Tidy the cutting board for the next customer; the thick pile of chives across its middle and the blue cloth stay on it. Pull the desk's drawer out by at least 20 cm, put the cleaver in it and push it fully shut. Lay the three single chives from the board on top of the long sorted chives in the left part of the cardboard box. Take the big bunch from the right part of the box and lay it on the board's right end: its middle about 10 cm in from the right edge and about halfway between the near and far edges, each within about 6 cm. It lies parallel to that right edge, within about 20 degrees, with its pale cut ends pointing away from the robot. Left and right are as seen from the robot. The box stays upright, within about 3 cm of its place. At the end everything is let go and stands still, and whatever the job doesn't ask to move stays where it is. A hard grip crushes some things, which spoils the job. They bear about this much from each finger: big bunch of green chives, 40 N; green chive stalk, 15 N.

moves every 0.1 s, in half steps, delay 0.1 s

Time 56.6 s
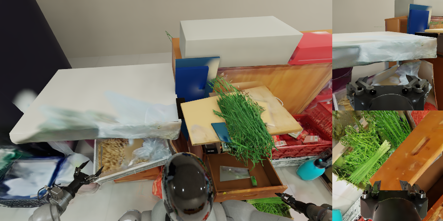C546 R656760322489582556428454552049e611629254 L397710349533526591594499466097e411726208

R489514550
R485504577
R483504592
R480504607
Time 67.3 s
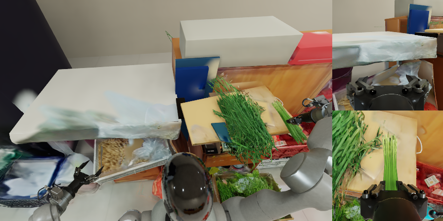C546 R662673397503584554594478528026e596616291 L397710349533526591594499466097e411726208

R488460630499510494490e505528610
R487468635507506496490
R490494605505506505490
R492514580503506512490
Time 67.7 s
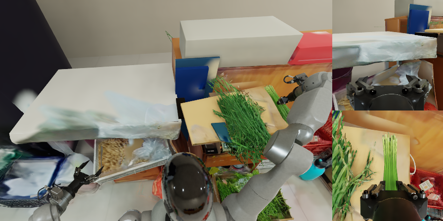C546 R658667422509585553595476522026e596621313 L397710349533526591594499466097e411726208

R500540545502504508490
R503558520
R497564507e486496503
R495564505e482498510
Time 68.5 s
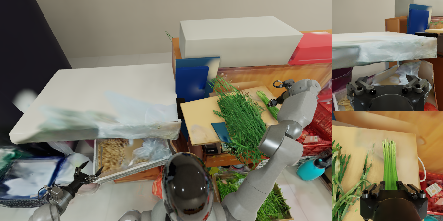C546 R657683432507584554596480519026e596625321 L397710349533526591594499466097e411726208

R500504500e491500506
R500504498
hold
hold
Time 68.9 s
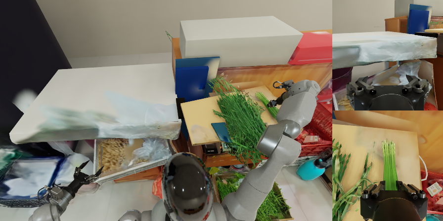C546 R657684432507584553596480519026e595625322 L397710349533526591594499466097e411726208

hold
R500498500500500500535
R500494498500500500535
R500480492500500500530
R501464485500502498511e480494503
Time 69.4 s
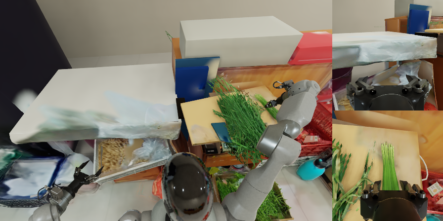C546 R657684432506585553596481520054e595625321 L397710349533526591594499466097e411726208

R501444477e474488496
R499436469
R499428461
R499424459
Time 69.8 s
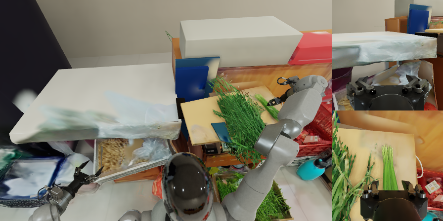C546 R656674426507585553596480519060e591623320 L397710349533526591594499466097e411726208

R499440469
R501458479
R500482490
R501490498
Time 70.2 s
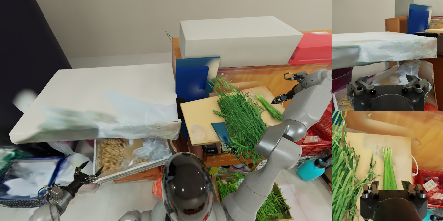C546 R655664420507585553596480519060e590621316 L397710349533526591594499466097e411726208

hold
hold
hold
hold
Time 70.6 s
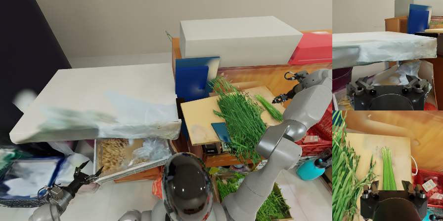C546 R655663420507584553596480519060e590620316 L397710349533526591594499466097e411726208

hold
hold
hold
hold
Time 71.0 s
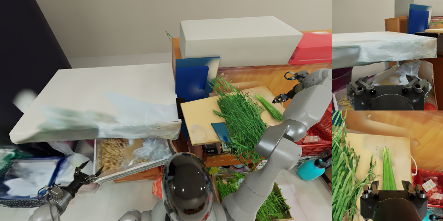C546 R656663420507584553596480519060e590620316 L397710349533526591594499466097e411726208

hold
hold
hold
hold
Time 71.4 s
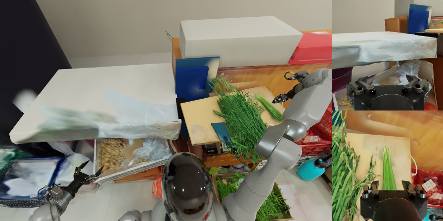C546 R656663420507584553596480519060e590620316 L397710349533526591594499466097e411726208

done
